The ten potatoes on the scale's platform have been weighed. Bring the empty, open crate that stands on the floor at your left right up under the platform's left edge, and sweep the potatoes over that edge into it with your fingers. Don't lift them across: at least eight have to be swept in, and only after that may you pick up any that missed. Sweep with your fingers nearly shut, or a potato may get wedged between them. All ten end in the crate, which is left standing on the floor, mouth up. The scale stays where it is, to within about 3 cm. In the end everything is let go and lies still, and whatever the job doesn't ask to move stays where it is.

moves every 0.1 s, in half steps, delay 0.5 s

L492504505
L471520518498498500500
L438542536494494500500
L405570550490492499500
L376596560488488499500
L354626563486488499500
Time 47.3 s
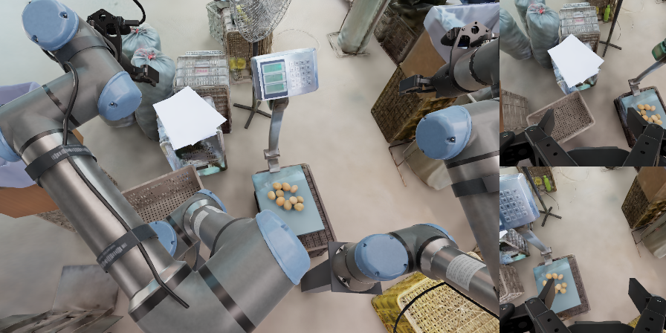C563 R613638369503586551600501493087 L427640380502587550600499497088

L338656562482484499500
L330684552480484499500
L331710536480482497500
L339732514480482497500
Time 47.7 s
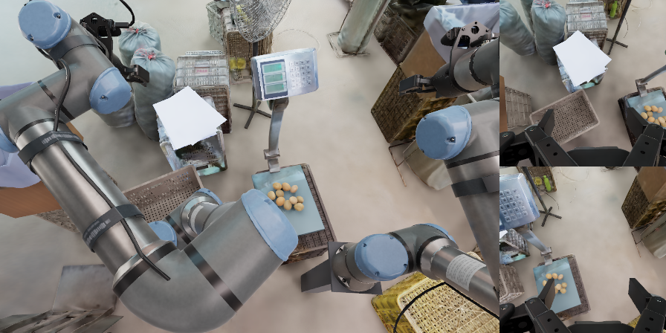C563 R613638369503586551600501493087 L415649387500589546600499501088

L352748493478482497500
L372758470478484497500
L393762449478484495500
L418760431478484495500
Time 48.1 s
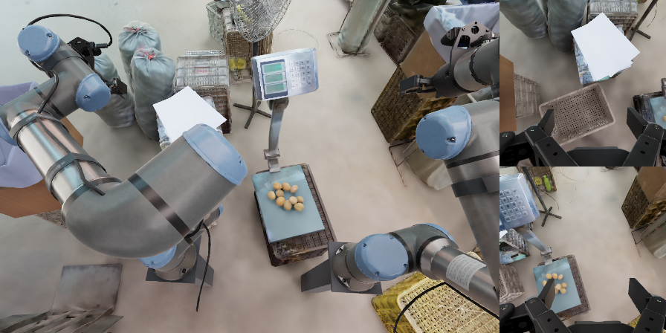C563 R613638369503586551600501493087 L386678398497593536599499511088

L445748418478484495500
L470730410480486495500
L490706407482488495500
L506680410484488495500
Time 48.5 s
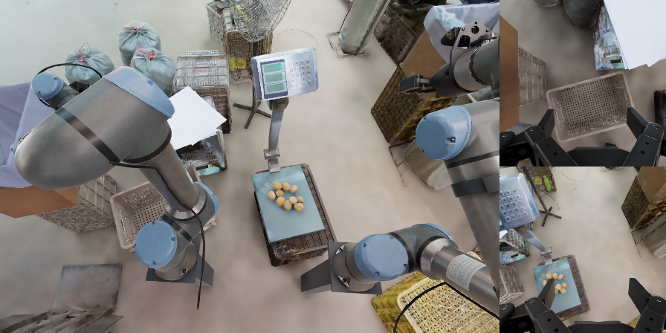C563 R613638369503586551600501493087 L359723396495597523598499522088

L517652417486490495500
L522620429488492495500
L521586445492494496500
L514550467494496498500
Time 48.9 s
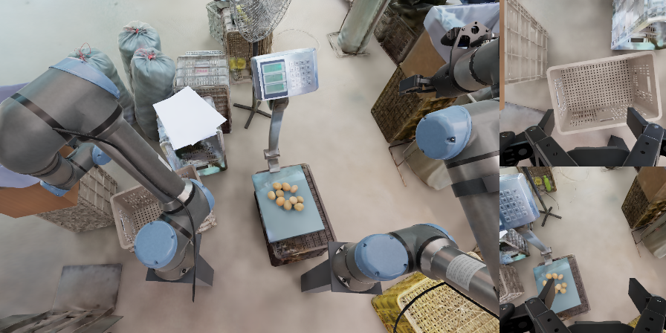C563 R613638369503586551600501493087 L350767381497599510595500531088

L507522484
L502506496
hold
hold
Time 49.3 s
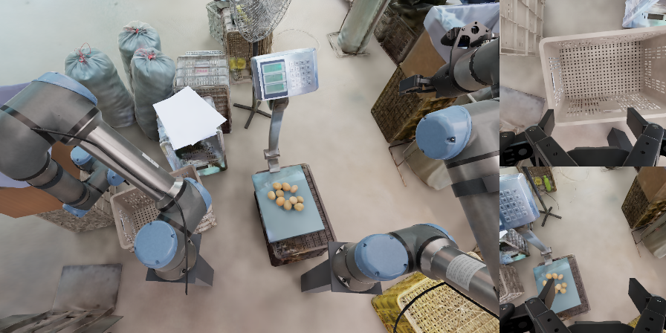C563 R613638369503586551600501493087 L352794367499600502593500537088

hold
L488512501
L456544505
L411590509500498500500
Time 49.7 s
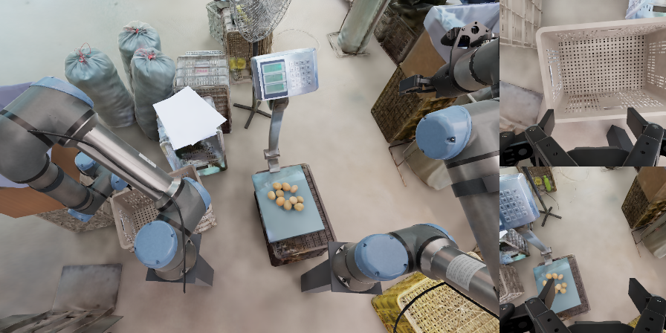C563 R613638369503586551600501493087 L353798364500600500593500538088

L379638507500496500500
L366674500500494500500
L373696486500494500500
L389700475500492500500
L414686469500494500500
L442652470
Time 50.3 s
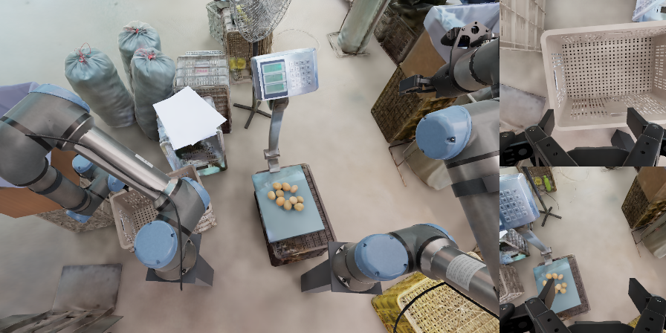C563 R613638369503586551600501493087 L343809365500600500592500538088

L467598478500498500500
L487544487
L496510496
hold
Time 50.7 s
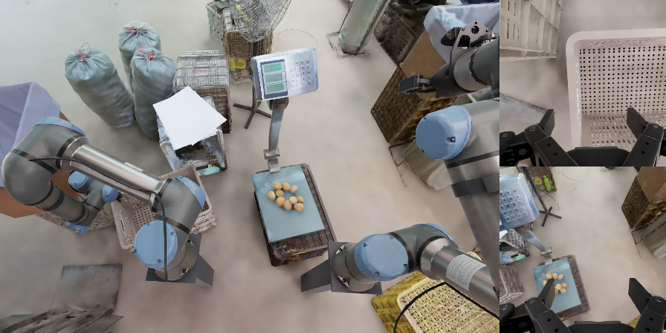C563 R613638369503586551600501493087 L321843363500600500591500542088

hold
hold
L500512498500500500467
L502524498500500500467
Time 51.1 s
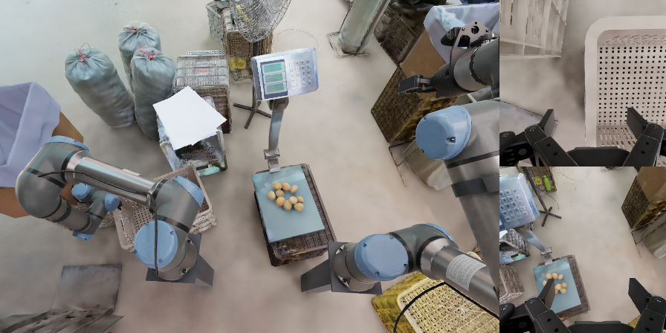C563 R613638369503586551600501493087 L315860360500600500590500544088

L504534498500500500469
L502532498500500500469
L502532498500500500484
L502532498500500500483
L502534500500500500494
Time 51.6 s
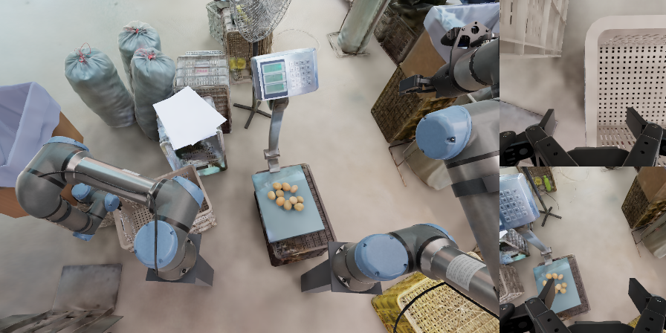C563 R613638369503586551600501493087 L315861359500600500590500544078

L500534500
L498524500
L500510500500500500492
L500500500500500500492
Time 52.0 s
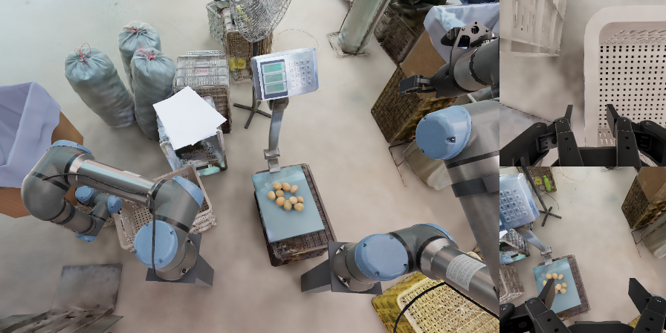C563 R613638369503586551600501493087 L316867359500600500590500544041

L500496500500500500486
L500496500500500500493
L498494500500500500470
L496494500500500500476
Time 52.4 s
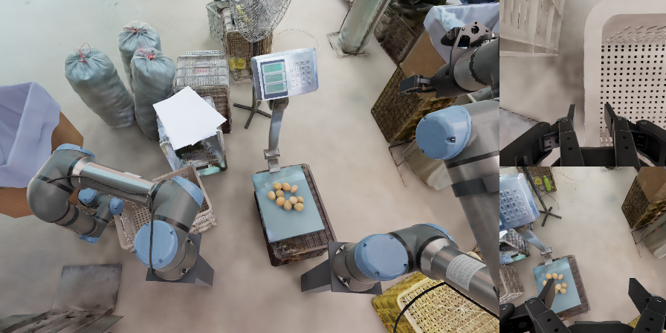C563 R613638369503586551600501493087 L316872359500600500590500544038

L496492500500500500478
L498492502500500500484
L505490508500508500484
L515490517500514500484
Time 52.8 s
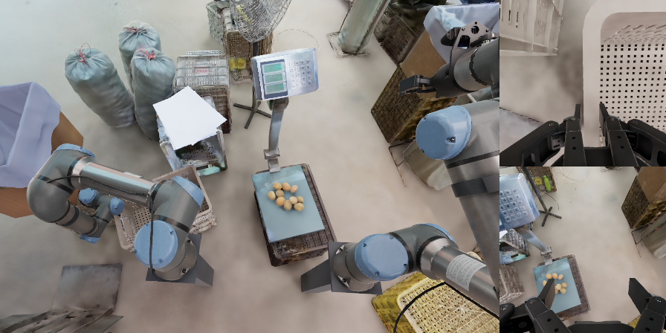C563 R613638369503586551600501493087 L316872359500600500590500544023

L523492521500520500490
L527494522500520500490
L527494520502516500490
L527494520502512500490
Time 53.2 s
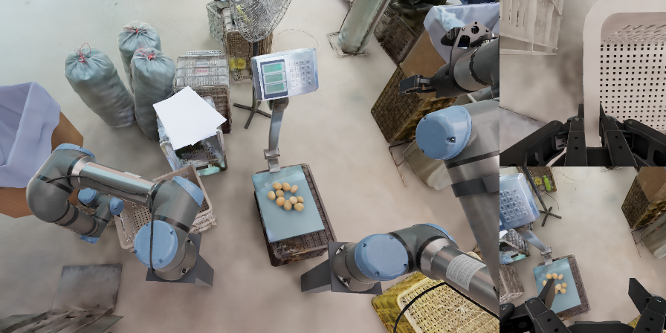C563 R613638369503586551600501493087 L317871359500600500590500544016

L525496518500510500490
L525496518500508502490
L525496516500508502490
L529498514500506500490
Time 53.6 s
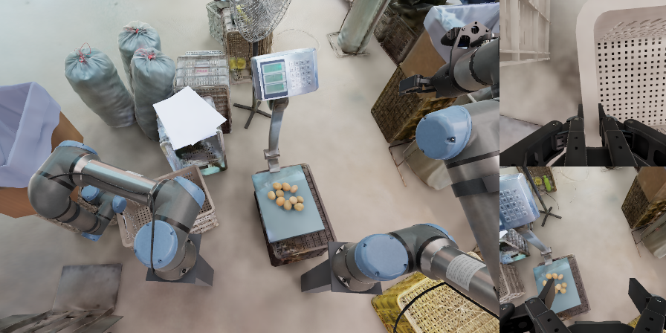C563 R613638369503586551600501493087 L321870362501600500594500534017

L529498514500508500490
L531498514500506500490
L529496514500506500490
L531498512500506500490
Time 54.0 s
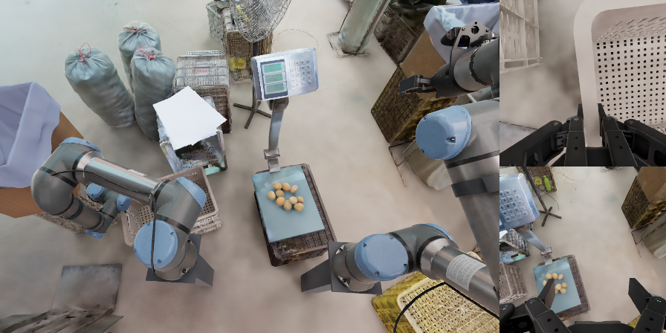C563 R613638369503586551600501493087 L325870365500600500596500528018

L531498510500506500490
L532498508500506500490
L534498506
L534498506500504500490
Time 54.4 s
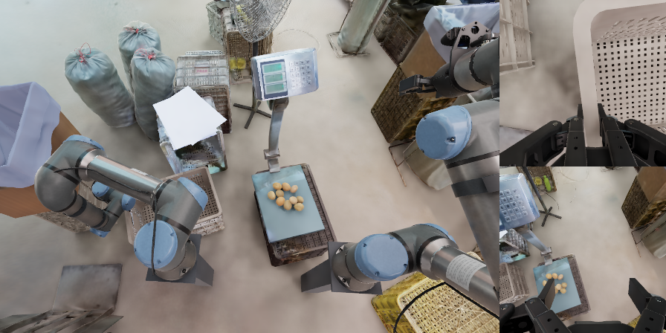C563 R613638369503586551600501493087 L331870367500600500597500524018

L532498506502504500490
L532498506502506500490
L534500504
L536500502
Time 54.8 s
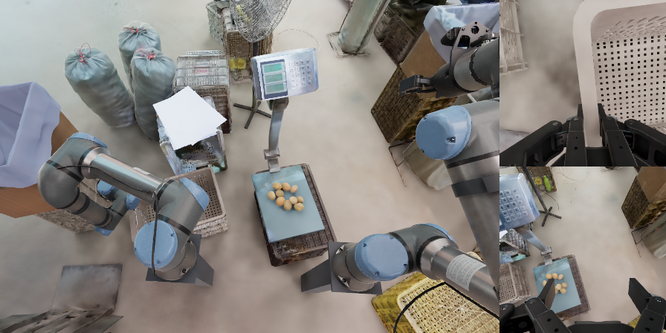C563 R613638369503586551600501493087 L337870368500600500598500522018

L534500500500504500490
L538500498
L536502498
L536502496
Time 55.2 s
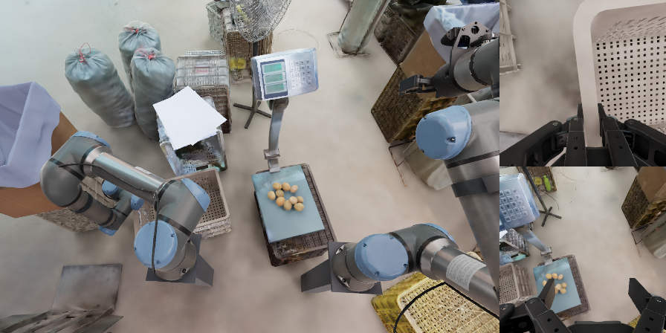C563 R613638369503586551600501493087 L342870369500600500598500519018

L536502496
L538502496500502498490
L538502496
L536502494500504500490
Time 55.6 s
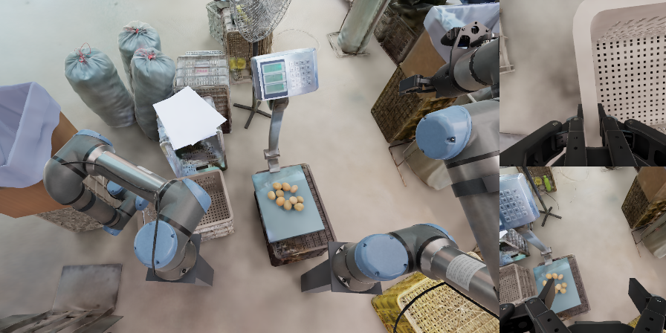C563 R613638369503586551600501493087 L348869369500600501598500517018

L537500492
L537500492
L537500492
L535502492
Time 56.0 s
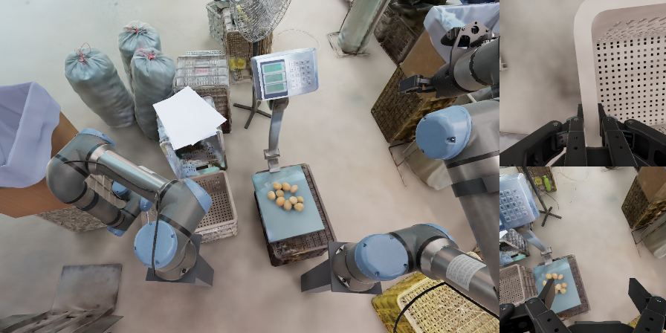C563 R613638369503586551600501493087 L354870368500600501599500517018

L535502490
L535502490
L537500490
L537500488
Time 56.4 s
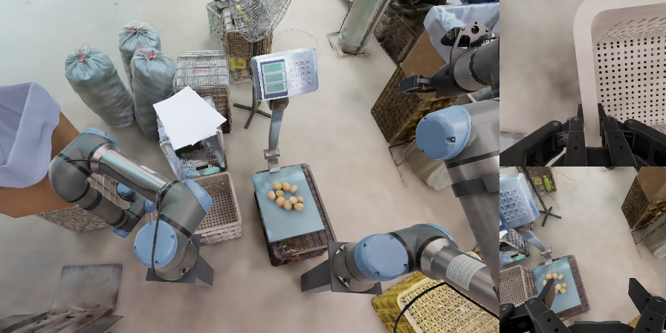C563 R613638369503586551600501493087 L360869367499600501599500516018

L535500488
L535502488
L535502488
L537502486
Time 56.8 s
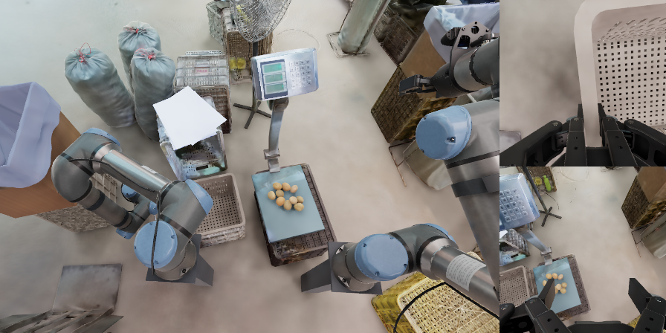C563 R613638369503586551600501493087 L365869366499600501599500516018

L535500486
L533500486
L533500486
L533502486
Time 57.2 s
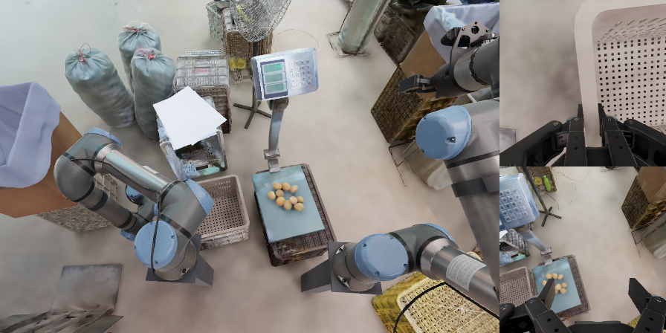C563 R613638369503586551600501493087 L371869364499600501599501516018

L535502486
L533502486
L533500486498498498490
L523500489
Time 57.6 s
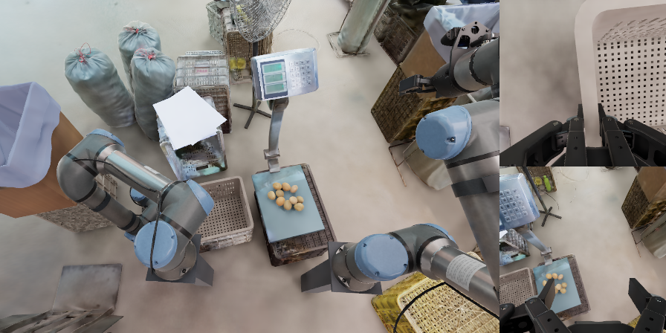C563 R613638369503586551600501493087 L376869361499600501599500516018

L521500489
L521502489
L525500488
L523500489
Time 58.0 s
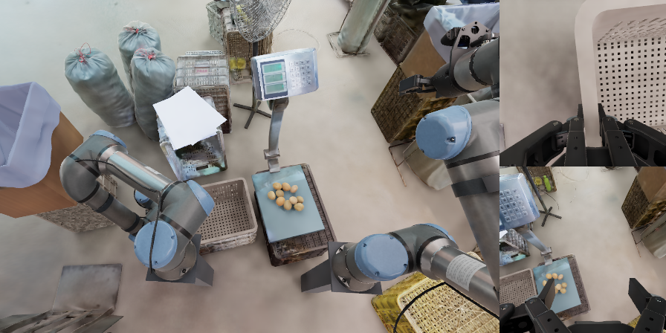C563 R613638369503586551600501493087 L382870359500600501599500516017

L519500491
L516502493500498500490
L516500493
L516500493
